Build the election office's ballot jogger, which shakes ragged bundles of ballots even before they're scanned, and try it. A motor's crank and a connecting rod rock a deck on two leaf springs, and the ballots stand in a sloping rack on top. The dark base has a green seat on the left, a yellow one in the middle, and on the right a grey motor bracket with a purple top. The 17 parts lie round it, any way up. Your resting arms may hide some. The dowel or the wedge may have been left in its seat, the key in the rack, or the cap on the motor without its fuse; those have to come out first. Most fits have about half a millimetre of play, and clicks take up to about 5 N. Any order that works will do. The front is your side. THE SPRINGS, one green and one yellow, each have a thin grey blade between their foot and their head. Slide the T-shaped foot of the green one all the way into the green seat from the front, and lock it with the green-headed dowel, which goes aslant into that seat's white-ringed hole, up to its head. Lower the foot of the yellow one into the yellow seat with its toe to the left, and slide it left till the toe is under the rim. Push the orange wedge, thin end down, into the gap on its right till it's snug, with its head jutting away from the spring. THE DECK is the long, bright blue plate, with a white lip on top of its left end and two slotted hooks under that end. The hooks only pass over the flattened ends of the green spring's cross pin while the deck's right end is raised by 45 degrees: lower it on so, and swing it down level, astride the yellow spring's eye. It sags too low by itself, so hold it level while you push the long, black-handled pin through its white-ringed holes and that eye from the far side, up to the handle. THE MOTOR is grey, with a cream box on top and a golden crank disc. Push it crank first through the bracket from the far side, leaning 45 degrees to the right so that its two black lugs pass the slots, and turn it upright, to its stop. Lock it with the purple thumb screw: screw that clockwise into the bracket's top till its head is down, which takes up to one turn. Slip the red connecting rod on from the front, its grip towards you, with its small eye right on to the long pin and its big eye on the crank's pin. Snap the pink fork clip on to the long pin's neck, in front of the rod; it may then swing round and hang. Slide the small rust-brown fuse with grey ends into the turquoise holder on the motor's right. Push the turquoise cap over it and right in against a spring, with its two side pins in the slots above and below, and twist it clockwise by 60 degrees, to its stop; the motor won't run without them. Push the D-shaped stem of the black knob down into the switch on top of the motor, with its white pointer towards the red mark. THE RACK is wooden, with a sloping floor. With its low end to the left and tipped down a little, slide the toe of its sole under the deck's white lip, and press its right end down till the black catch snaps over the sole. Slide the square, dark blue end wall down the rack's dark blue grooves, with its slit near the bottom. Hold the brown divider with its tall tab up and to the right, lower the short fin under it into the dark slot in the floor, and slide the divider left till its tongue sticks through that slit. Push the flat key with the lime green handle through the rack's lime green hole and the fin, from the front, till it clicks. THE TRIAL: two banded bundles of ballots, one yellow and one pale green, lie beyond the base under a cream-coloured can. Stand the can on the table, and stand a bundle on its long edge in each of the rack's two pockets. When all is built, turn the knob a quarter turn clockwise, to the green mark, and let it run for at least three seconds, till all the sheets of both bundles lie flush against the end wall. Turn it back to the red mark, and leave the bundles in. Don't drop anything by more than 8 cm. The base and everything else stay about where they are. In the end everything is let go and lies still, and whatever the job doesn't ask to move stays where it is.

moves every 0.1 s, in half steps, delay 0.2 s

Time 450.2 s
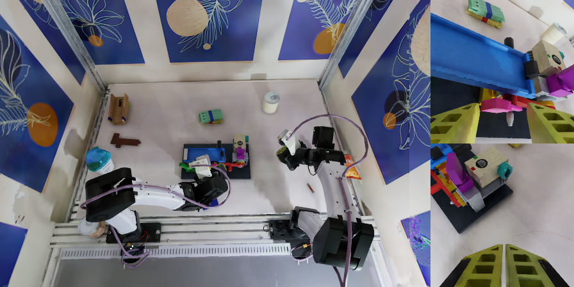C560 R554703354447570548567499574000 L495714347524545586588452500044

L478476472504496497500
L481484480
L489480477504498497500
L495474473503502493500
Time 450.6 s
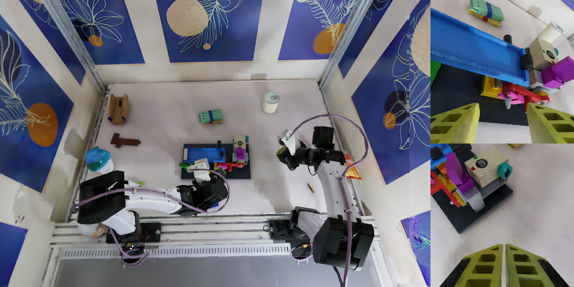C560 R554703354447570548567499574000 L494711343525545586587451500044

L498474477503502493500
L496474485504500491500
L493482492504498495500
L493486492504498495500
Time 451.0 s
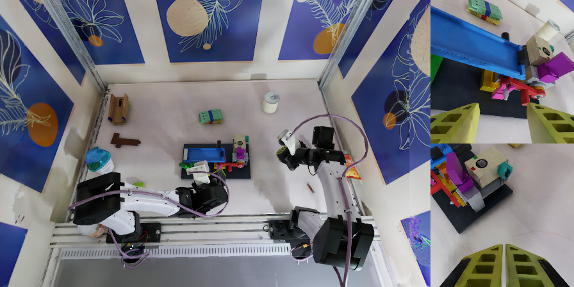C560 R554703354447570548567499574000 L494710340526545585587451499044

L493486492504498495500
L493484492504498495500
L494488495
L493494497
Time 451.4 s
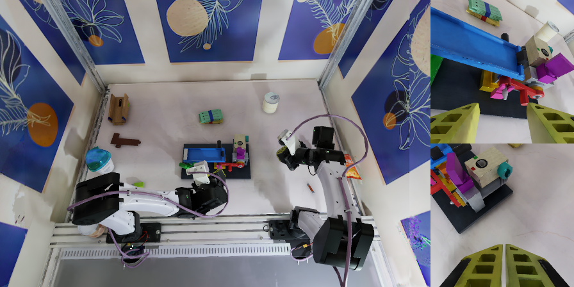C560 R554703354447570548567499574000 L494709340527544586586450499044

L494502499
L495506497
L495506497
L496506498
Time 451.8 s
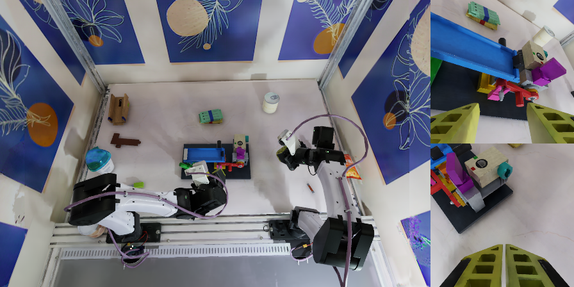C560 R554703354447570548567499574000 L493707339527542587585448499044

L498504499
hold
hold
L476508504495500515505
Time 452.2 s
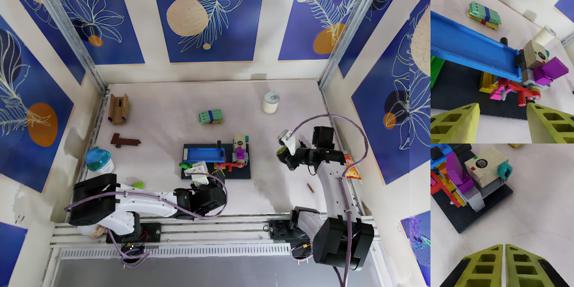C560 R554703354447570548567499574000 L493707339526542587586449499044

L452516508490498531505
L437510512487496536500
L435506516485496537500
L439498517481498535500
L444492515482498533500
